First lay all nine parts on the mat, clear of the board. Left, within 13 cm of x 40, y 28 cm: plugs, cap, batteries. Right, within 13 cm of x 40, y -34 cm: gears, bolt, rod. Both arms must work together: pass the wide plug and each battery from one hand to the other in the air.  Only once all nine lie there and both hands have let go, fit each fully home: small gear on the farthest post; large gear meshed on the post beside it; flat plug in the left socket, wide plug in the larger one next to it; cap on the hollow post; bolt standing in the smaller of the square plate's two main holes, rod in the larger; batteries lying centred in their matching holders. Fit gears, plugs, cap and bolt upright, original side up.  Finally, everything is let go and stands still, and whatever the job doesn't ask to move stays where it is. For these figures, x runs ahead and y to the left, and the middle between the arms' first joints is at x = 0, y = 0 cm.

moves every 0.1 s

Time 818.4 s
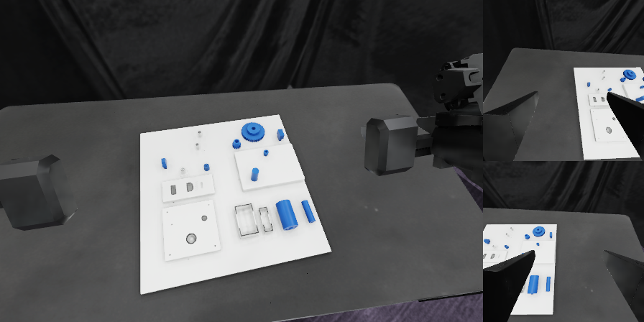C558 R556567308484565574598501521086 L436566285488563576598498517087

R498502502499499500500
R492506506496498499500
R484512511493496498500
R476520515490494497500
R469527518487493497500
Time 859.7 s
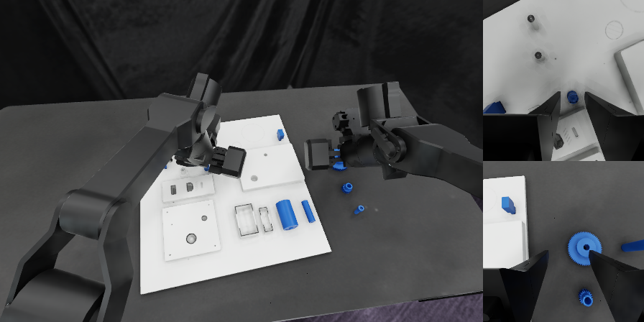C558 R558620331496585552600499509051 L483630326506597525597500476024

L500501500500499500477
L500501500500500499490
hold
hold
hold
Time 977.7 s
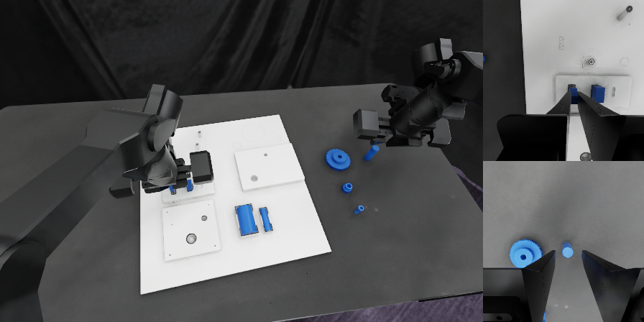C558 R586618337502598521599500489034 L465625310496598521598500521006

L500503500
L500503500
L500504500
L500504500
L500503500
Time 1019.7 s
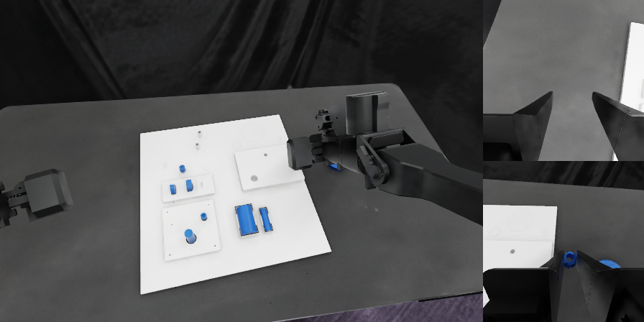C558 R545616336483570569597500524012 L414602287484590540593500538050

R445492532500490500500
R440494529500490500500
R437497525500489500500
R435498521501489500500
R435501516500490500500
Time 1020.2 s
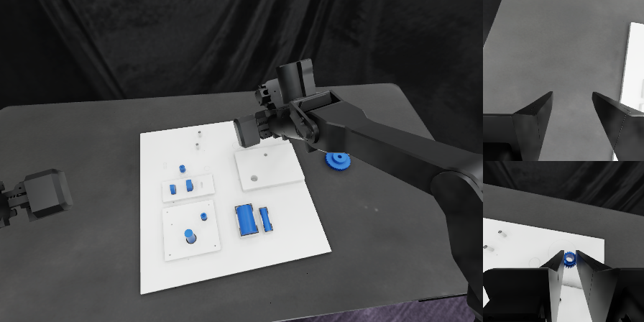C558 R516614350471570565592500540012 L414602287484590540593500538050

R436503511500490500500
R438504506500490500500
R443504502500491500500
R450506499500492500500
R456506496500493500500
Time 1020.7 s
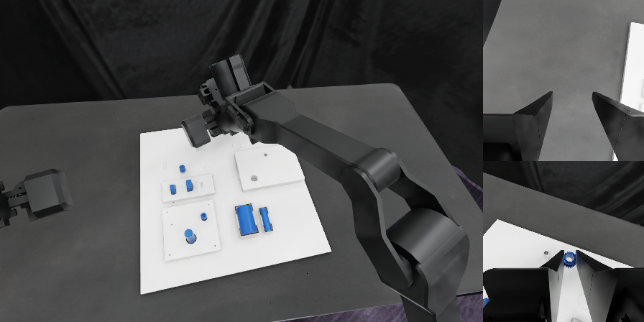C558 R486617352461571559584500555012 L414602287484590540593500538050

R465505496500495500500
R475503497500497500500
R485503498
R495502499
hold
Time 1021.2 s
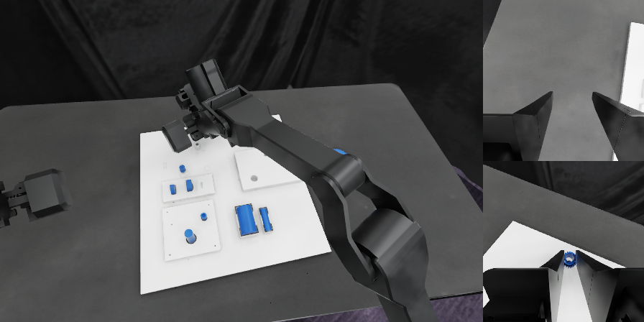C558 R475619351458571557580500559012 L414602287484590540593500538050

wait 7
R500502500
R501504501501499500500
R500503500
R499504500
R500503501
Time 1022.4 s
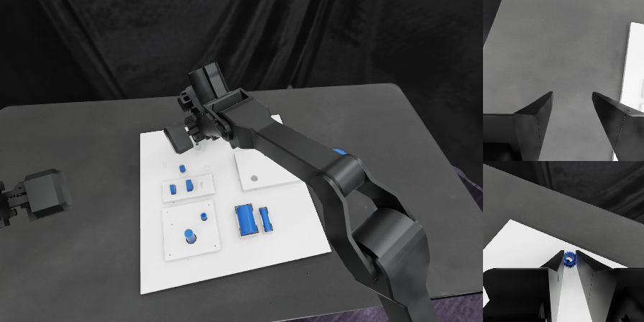C558 R475620351458571557581500559012 L414602287484590540593500538050

R500503500
R500503500
R500505500
R500503500
R500504500
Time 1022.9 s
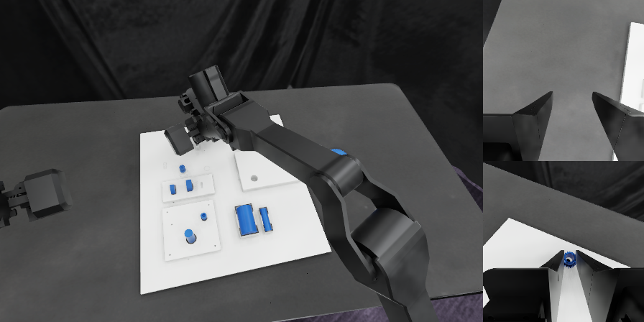C558 R475622351458570557580500559012 L414602287484590540593500538050

R500503500
R499503500
R500504500
R500504500
R500505500
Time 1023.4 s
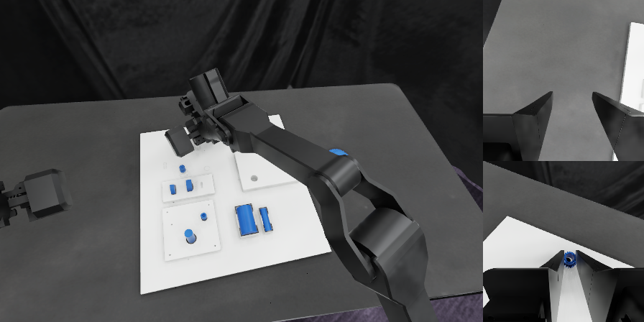C558 R475623351458570557580500559012 L414602287484590540593500538050

R500504500
R500504500
R500506500
R500505500
R500504500
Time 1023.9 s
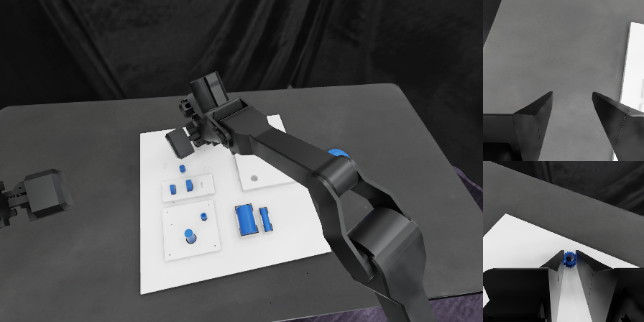C558 R475625351458570557580500559012 L414602287484590540593500538050

R500504500
R500503500
R500504500
R500504500
R500503500
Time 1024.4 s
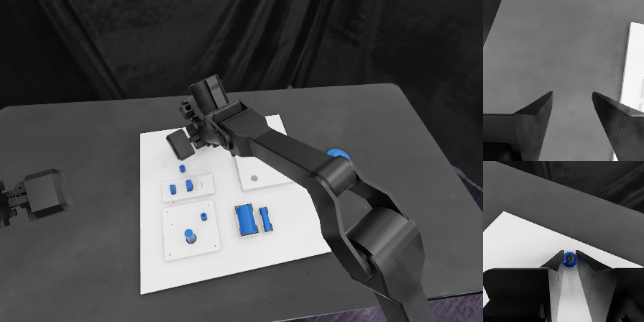C558 R475626351458570557580500559012 L414602287484590540593500538050

R500504500
R499503500
R500503500
R500504500
R500504500
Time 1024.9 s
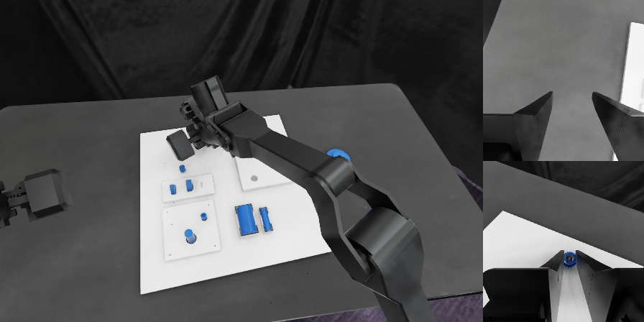C558 R475627351458570557580500559012 L414602287484590540593500538050

R500504499
R500500500
R500500500
hold
hold
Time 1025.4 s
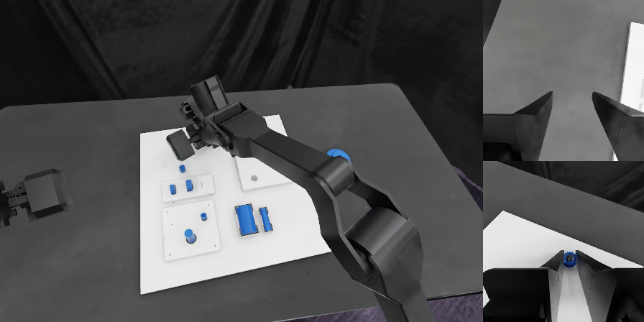C558 R475627351458570557580500559012 L414602287484590540593500538050

hold
R500501500500500500522
R500501500500500500522
R500501500500500500514
hold
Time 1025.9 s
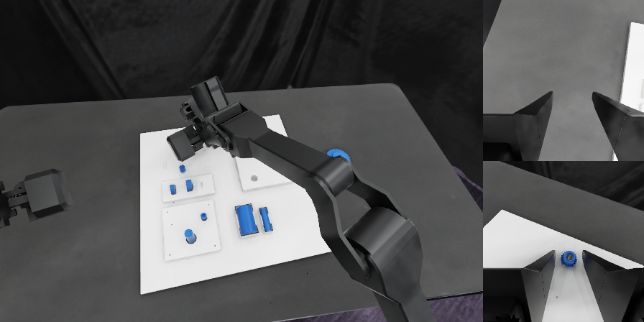C558 R475628351458570557580500559034 L414602287484590540593500538050

hold
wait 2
R500493500
R500487500
R517479504500503500518
R534472507499505499518
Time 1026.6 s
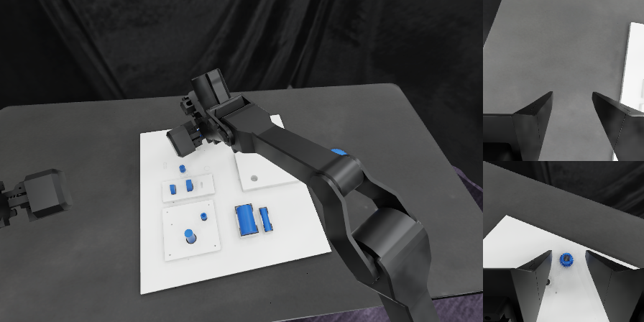C558 R479622352459571558581500558049 L414602287484590540593500538050

R527483507499504499509
R509495502
R498501498
R499501499
hold
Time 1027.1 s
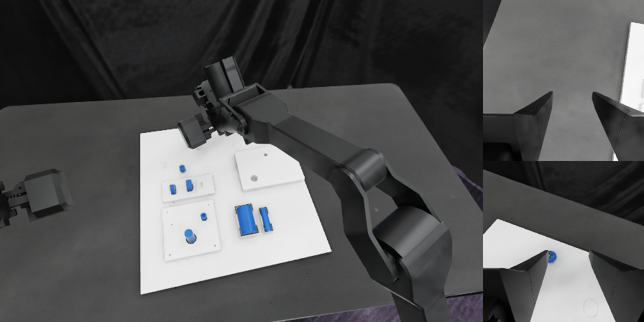C558 R483618353461571559583500556052 L414602287484590540593500538050

hold
hold
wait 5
R506500501500501500500
R524501504499504499500
R545501506498508499500
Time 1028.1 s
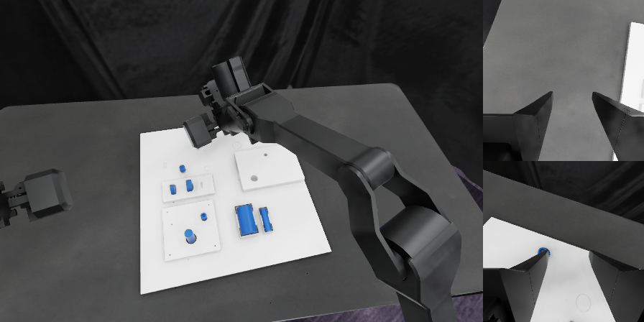C558 R489619354464572559585500553052 L414602287484590540593500538050

R567500507497511499500
R583502503496514499500
R592504495496516498500
R596506486496517498500
R595508477495517499500
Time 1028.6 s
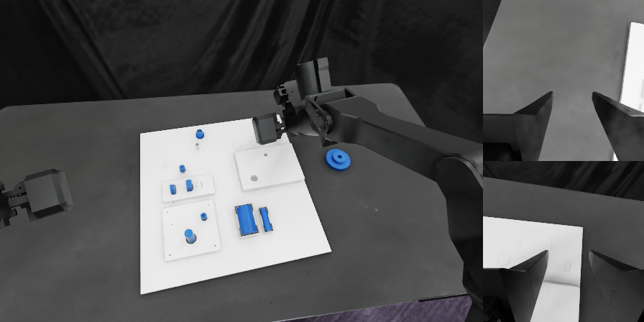C558 R528619353479576561595500533052 L414602287484590540593500538050

R588509470495517499500
R577510466496515499500
R562510466497513500500
R545508472498510500500
R525504482498506500500
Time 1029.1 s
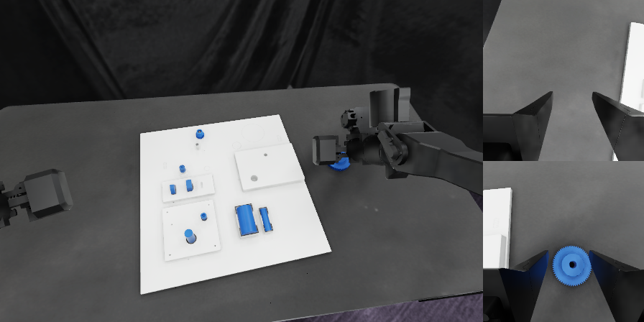C558 R564623338495580559600500508052 L414602287484590540593500538050

R510501493
hold
hold
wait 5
R500506500
R499513499
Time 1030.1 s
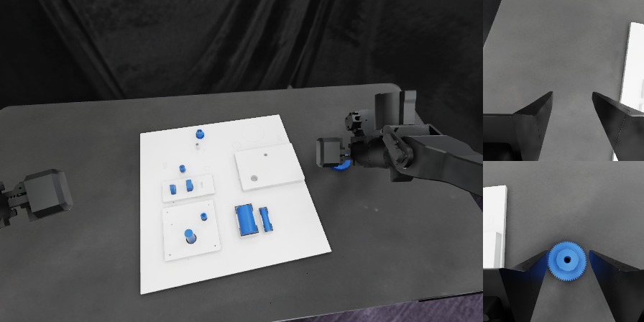C558 R566624336496580559600500507052 L414602287484590540593500538050

R499512498
R500508499
R500507500
R500507500
R500505499
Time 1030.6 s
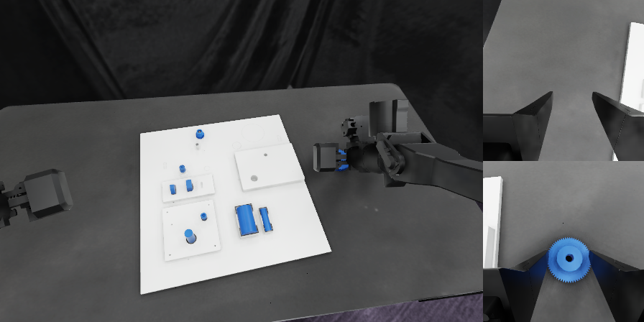C558 R565628336496581559600500507052 L414602287484590540593500538050

R500503500500500500473
R500502500500499500473
R500501499500500500486
R500502499500500500495
R500502499500500500495
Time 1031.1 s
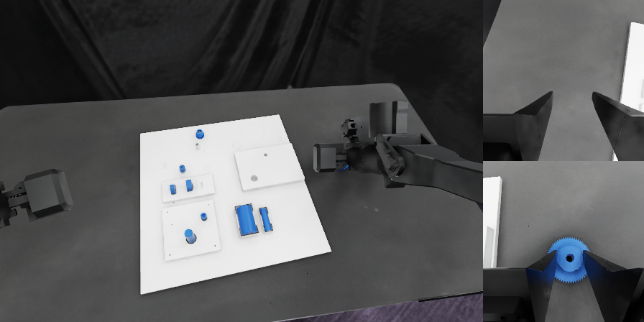C558 R566629336496580560600500507030 L414602287484590540593500538050

R500500500500500500495
R500495499499500500505
R500489499
R487479508500497500500
R473471516501494500500
